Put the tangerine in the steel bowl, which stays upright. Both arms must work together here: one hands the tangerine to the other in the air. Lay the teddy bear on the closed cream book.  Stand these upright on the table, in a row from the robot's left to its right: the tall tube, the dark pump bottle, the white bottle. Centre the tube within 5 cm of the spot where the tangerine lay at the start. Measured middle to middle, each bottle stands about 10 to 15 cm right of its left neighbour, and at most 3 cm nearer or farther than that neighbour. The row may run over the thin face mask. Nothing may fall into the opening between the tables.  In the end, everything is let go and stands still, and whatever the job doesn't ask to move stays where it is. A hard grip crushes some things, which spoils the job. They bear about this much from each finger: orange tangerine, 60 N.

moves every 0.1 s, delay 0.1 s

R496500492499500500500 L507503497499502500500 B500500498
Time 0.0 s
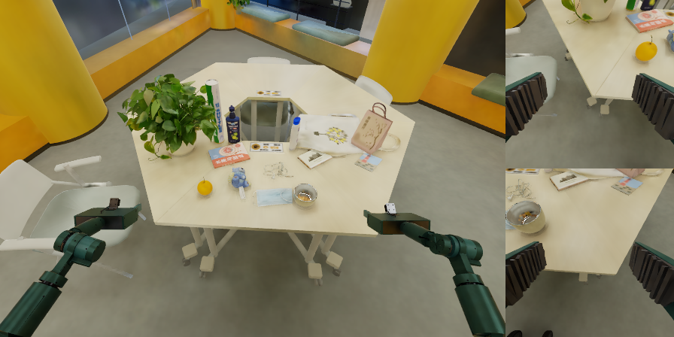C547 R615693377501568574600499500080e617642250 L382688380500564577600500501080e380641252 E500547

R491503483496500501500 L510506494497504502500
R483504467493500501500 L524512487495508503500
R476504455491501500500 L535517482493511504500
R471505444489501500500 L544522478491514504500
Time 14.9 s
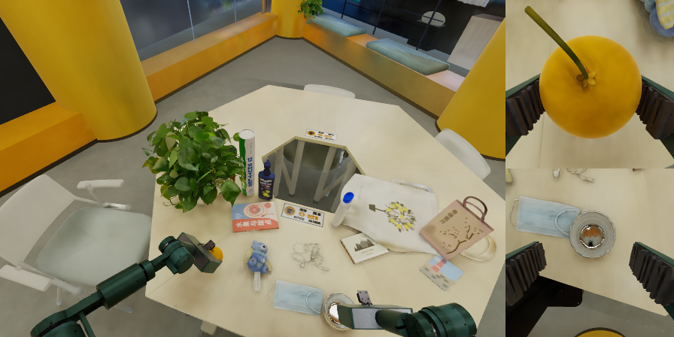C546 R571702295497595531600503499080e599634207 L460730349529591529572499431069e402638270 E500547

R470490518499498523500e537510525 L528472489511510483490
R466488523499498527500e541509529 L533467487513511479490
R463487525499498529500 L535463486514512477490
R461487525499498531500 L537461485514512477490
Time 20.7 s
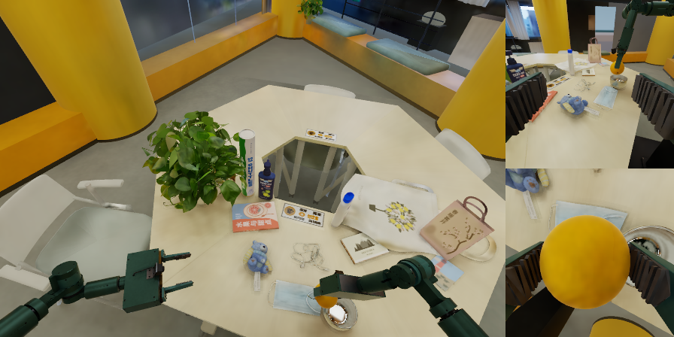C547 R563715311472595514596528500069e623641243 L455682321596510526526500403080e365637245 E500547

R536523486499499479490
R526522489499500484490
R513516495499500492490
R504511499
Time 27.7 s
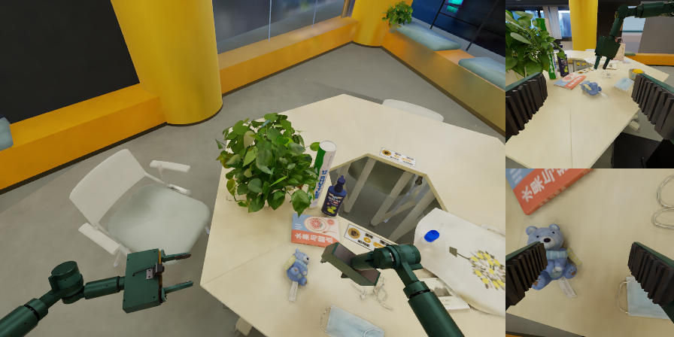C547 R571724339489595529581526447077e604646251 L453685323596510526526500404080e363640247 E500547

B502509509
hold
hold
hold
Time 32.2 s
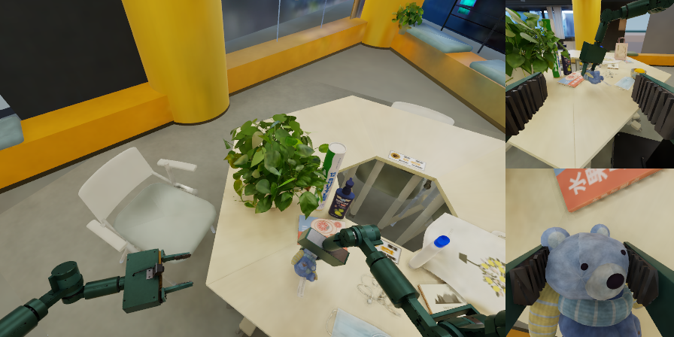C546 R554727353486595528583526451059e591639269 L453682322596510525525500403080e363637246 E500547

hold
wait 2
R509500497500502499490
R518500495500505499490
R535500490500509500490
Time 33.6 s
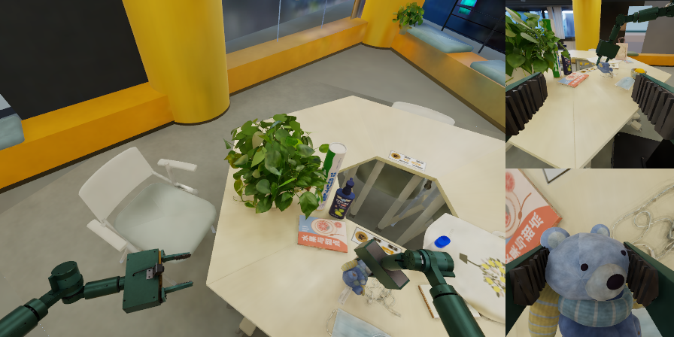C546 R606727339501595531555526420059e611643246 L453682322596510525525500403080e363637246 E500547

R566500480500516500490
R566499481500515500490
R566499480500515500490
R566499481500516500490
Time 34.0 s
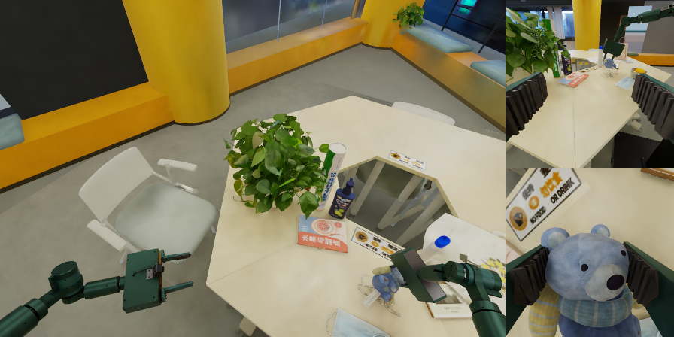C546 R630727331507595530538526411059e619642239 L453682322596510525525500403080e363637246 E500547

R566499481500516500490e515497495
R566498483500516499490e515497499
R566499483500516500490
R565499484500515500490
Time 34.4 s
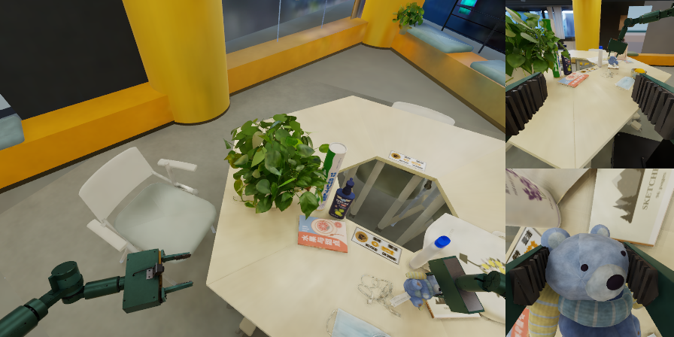C546 R662726322515595528513526404059e628640237 L453682322596510525525500403080e363637246 E500547

R564500485500515500490
R552508488500512500490
R540515491500510499490
R522521495500506500490
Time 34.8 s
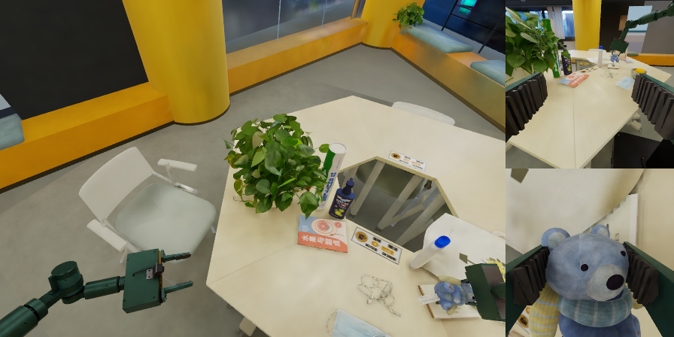C546 R687728316521595524493526404059e636638239 L453682322596510525525500403080e363637247 E500547

R509524499
R503520501
R501515501
R500509501
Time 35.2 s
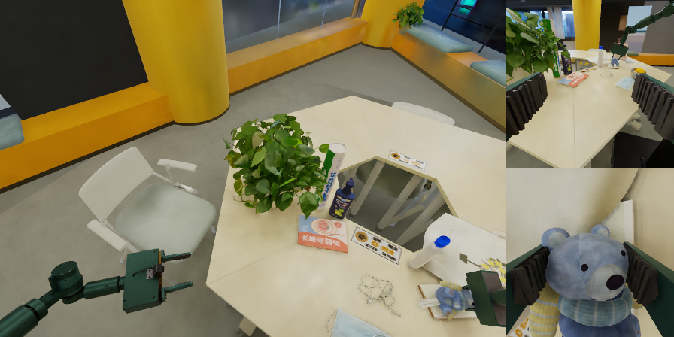C546 R691738314521595523489526404059e637638244 L453682322596510525525500403080e363637246 E500547

R499505501
hold
hold
hold
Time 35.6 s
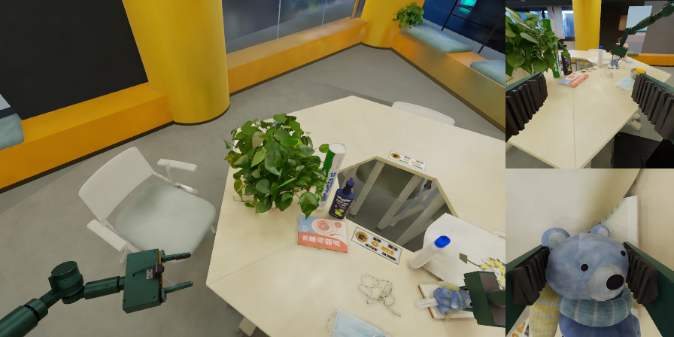C546 R690740315521595523489526404059e637638245 L453682322596510525525500403080e363637246 E500547

hold
R500501501500500500520
R500503501500500500520
R499496500500500500516
R498490498
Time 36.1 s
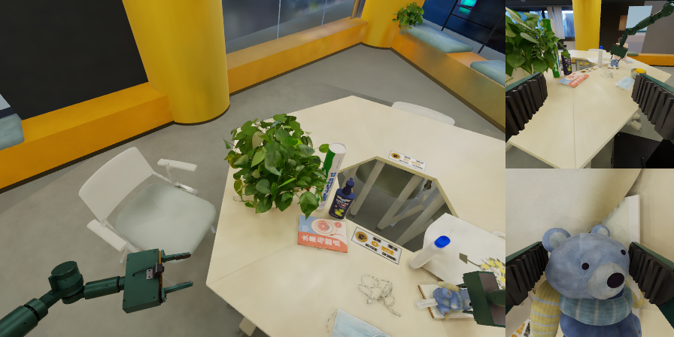C546 R690740315521595523490526404076e637638245 L453682322596510525525500403080e363637246 E500547

R494476496499499500500
R492464495498498500500
R489455501497495501493
R487449508496492501493
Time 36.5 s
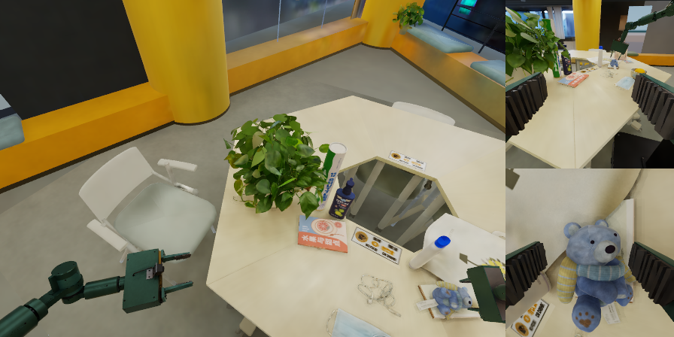C546 R687728315520595523493524403077e638637241 L453682322596510525525500403080e363637247 E500547

R487447518494488501492
R487447525493486501494
R486448531493486501500
R485450533493485502500
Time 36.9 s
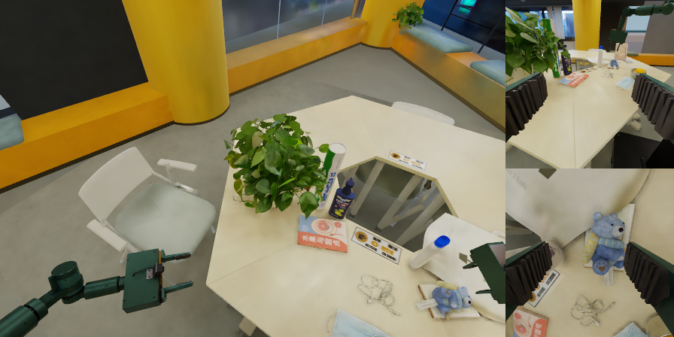C546 R681706323514598516509515402068e646634245 L453682322596510525525500403080e363637247 E500547

R484460539493485501500
R482469544493486501500
R481485545493487502500
R482496544494488501500
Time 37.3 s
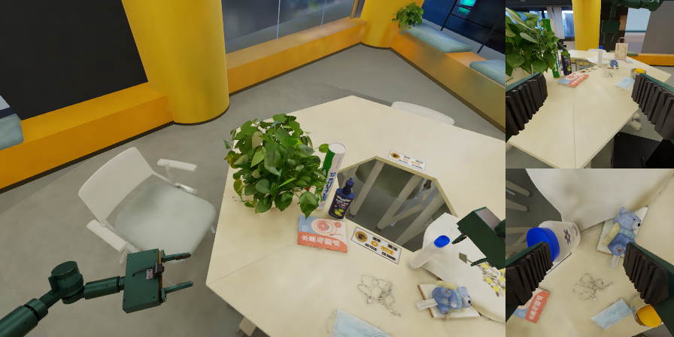C546 R673691339509599508530505405068e654627265 L453682322596510525525500403080e363637246 E500547

R486502532496491501500
R491504523498494501500
R496503510e492499514
R498500503e494501505
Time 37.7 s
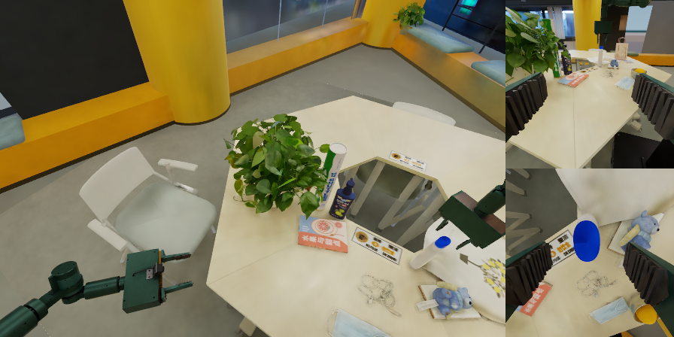C546 R668692351507600503541500409068e653623279 L453682322596510525525500403080e363637246 E500547

hold
hold
hold
R502506500500499500500
R504512499499498499500
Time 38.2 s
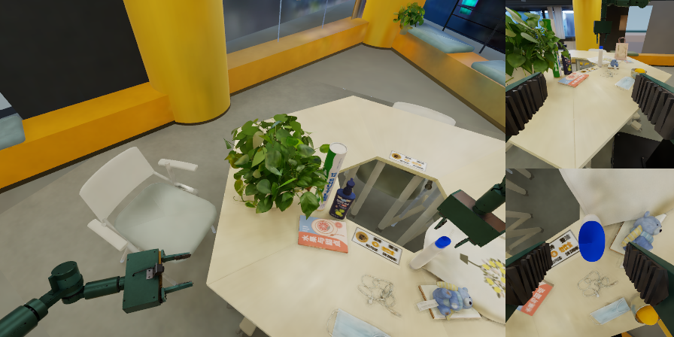C546 R668693352507600504541501409068e652623280 L453682322596510525525500403080e363637246 E500547

R504524498499497499500
R504535498
R502536498
R500533499
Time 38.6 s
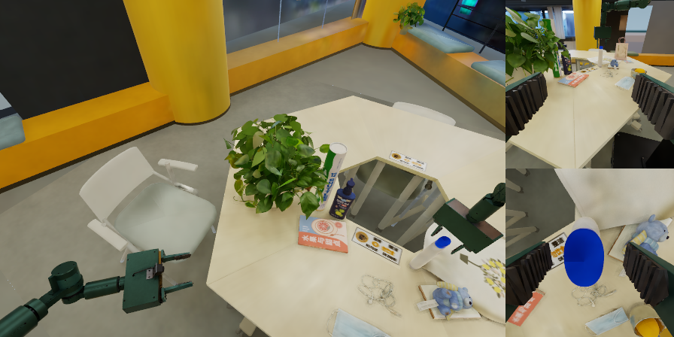C546 R670704350508600502544499410068e650624280 L453682322596510525525500403080e363637246 E500547

R499522500
R499512501
R500505500
hold
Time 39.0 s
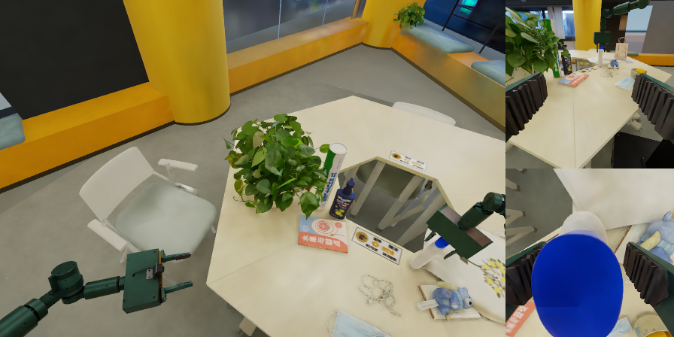C546 R670713350507600502544499410068e647625282 L453682322596510525525500403080e363637246 E500547

hold
hold
R500500501501499501460
R499500501501498501460
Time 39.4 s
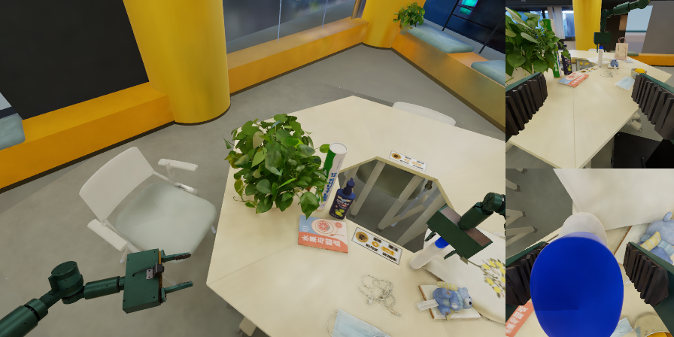C546 R670713351507600503544499410063e647625282 L453682322596510525525500403080e363637246 E500547

R499500500500499501460
R500500500500500500460
R500500501501500500465
R500500500501499500465
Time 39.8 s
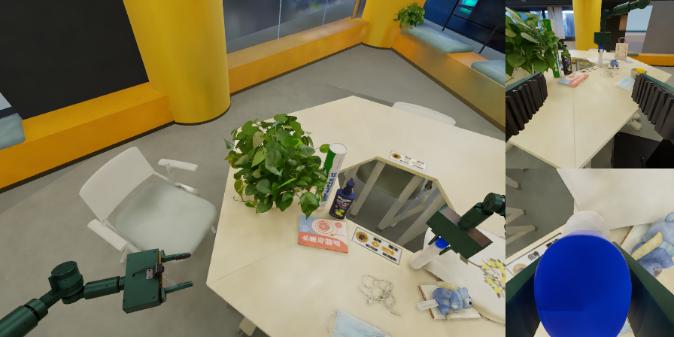C546 R669713351507600503545500411036e647625282 L453682322596510525525500403080e363637246 E500547

R500492500500499500465
R500485500
R501476501
R501468501
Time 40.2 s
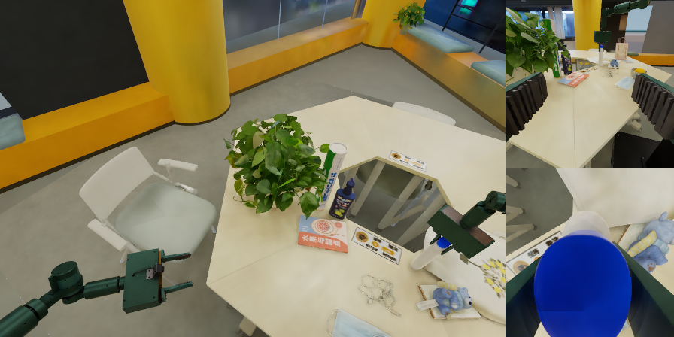C546 R669709350507600502546499411036e648625281 L453682322596510525525500403080e363637246 E500547

R501473500
R501480500
R500490501
R500497501
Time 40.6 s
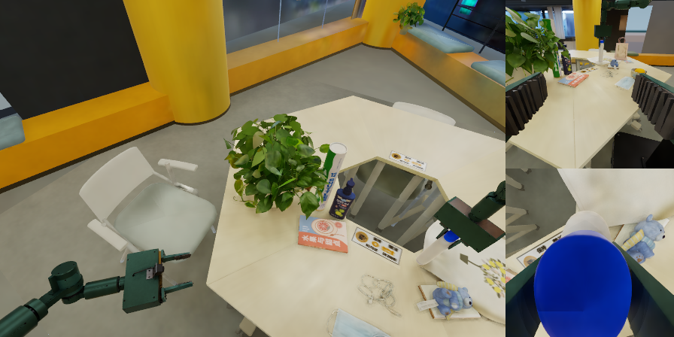C546 R669699350507600502546499411036e651624280 L453682322596510525525500403080e363637246 E500547

R500499500
hold
hold
hold
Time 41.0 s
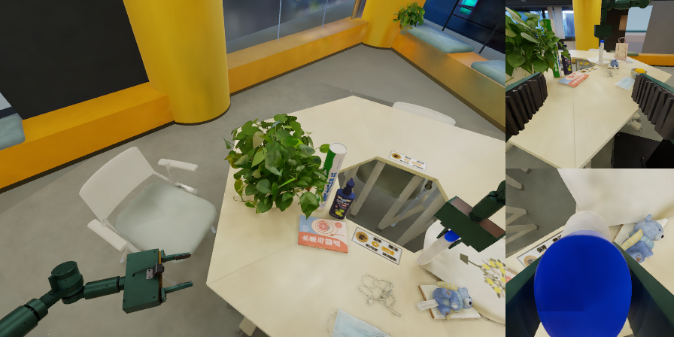C546 R669699350507600502546499411036e651624280 L453682322596510525525500403080e363637246 E500547

hold
R492500496
R484500493
R469499485
R456498479
R446499474
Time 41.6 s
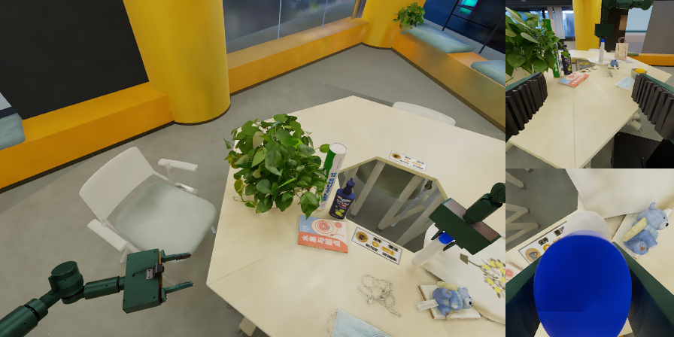C546 R660698347507600504545500411036e648628275 L453682322596510525525500403080e363637246 E500547

R442499472
R440499471
R440499471
R440499471
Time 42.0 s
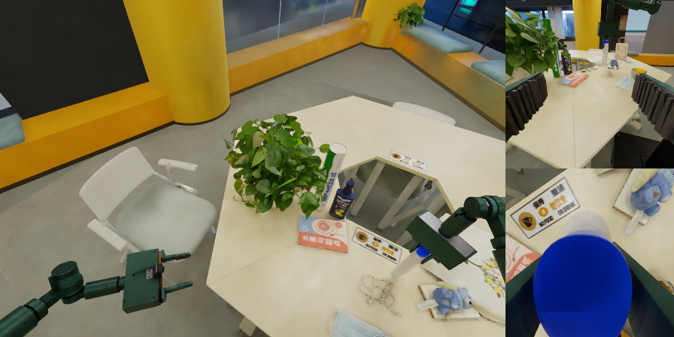C546 R638697336507600503546500411036e640634266 L453682322596510525525500403080e363637246 E500547

R440498471
R440499472500501501490e461513480
R439500472e458511480
R439501471
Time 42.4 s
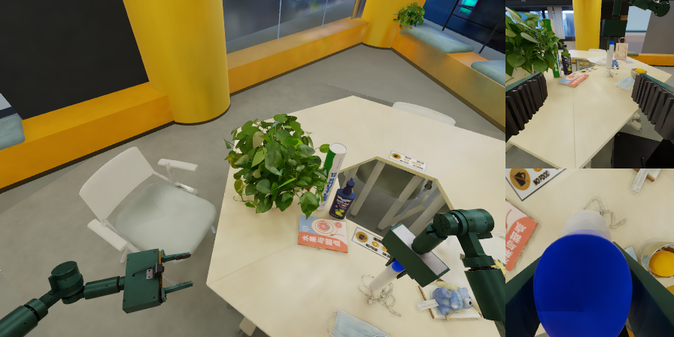C546 R610697323507600504545500411036e624640257 L453682322596510525525500403080e363637246 E500547

R439502472
R441505473
R442506473
R453513478
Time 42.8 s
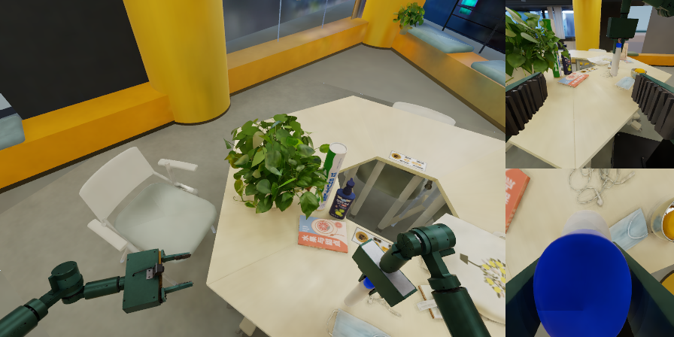C546 R585698312506600503544500410035e609642249 L453682322596510525525500403080e363637246 E500547

R464520483
R481524491
R492525496
R498520498
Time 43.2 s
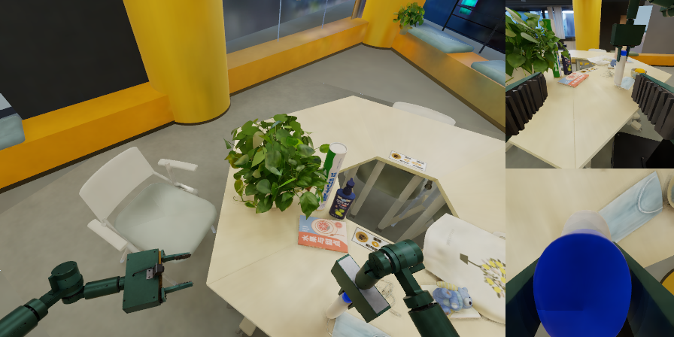C546 R572707306506600503545500411035e600642244 L453682322596510525525500403080e363637246 E500547

R500515499
R500509500
R500505500
hold
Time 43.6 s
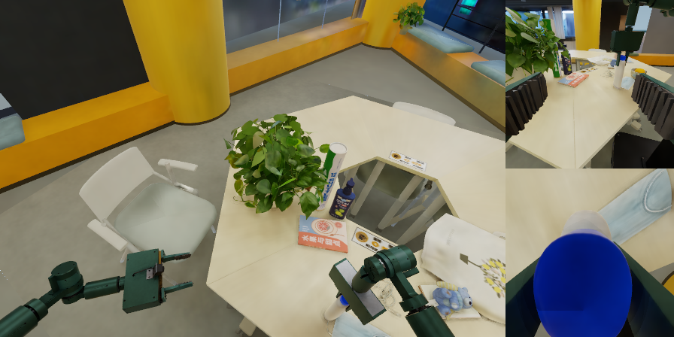C546 R572713306506600503545500410035e601642243 L453682322596510525525500403080e363637246 E500547

hold
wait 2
R499500500500500499528
R499500499500499499528
R500494499500499500523
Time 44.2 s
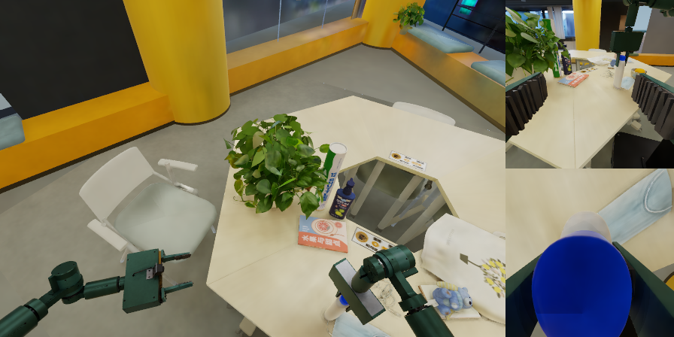C546 R572713306507600503545500410044e600642243 L453682322596510525525500403080e363637246 E500547

R500488500500500500512
R501474501
R500461502501499499500
R501453513506495497511
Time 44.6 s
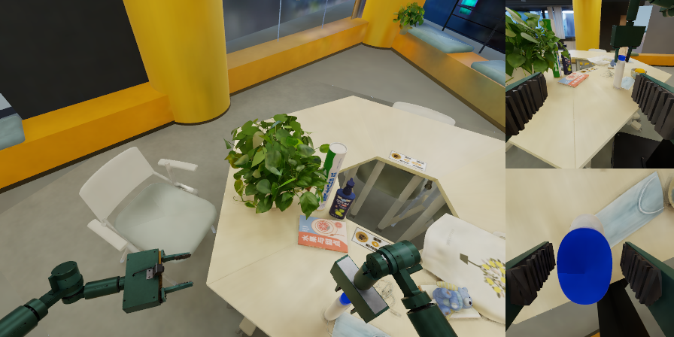C546 R572705306507600503545500411062e600642245 L453682322596510525525500403080e363637246 E500547

R502450523509492496511
R504455537514487493511
R506460548519484490507
R507466554521482489500
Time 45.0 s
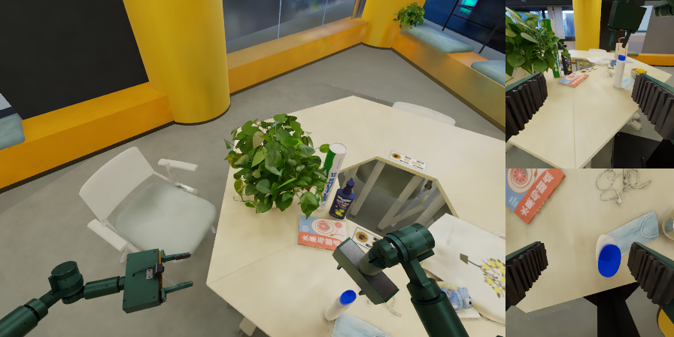C546 R573686318514597521558509419078e602642253 L453682322596510525525500403080e363637246 E500547

R507470557521481489500
R508476560521481489500
R508480562522481489500
R508484563522481489500
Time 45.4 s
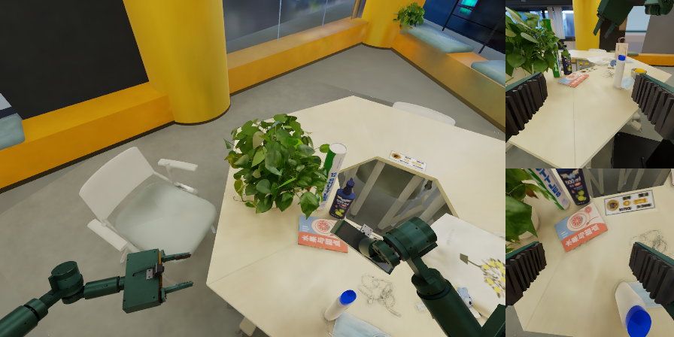C546 R576674343517582554580520444080e612640262 L453682322596510525525500403080e363637246 E500547

R507485563521482489500
R507485563521482489500
R507485563521481488500
R508486562521481488500
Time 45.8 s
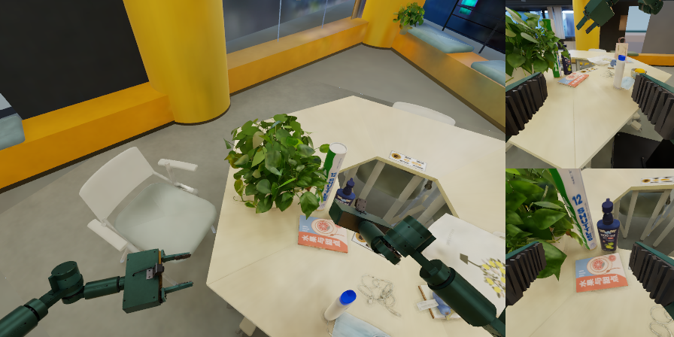C546 R579667370510558581595519475080e628636270 L453682322596510525525500403080e363637246 E500547

R508486562522481489500
R508487557520483490500
R507487552518484490500
R504490537513489493500
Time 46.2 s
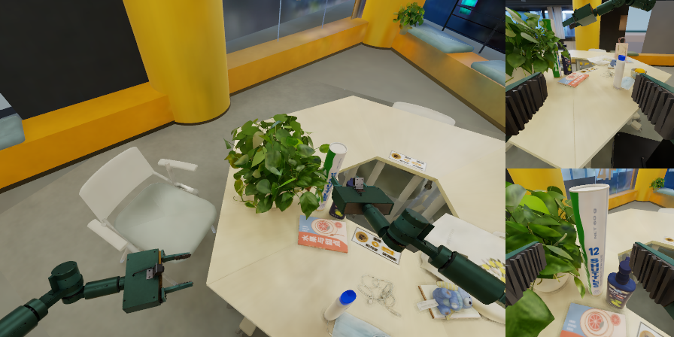C546 R581662395493530595600506506080e639630276 L453682322596510525525500403080e363637246 E500547

R503494524508493495500
R500497511504497498500
R500500502
hold
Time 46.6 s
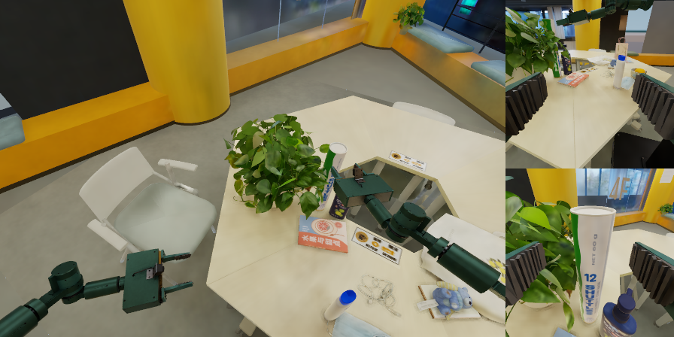C546 R583659404486520597599499515080e639629279 L453682322596510525525500403080e363637246 E500547

hold
hold
R501502505
R502504510
R501508519
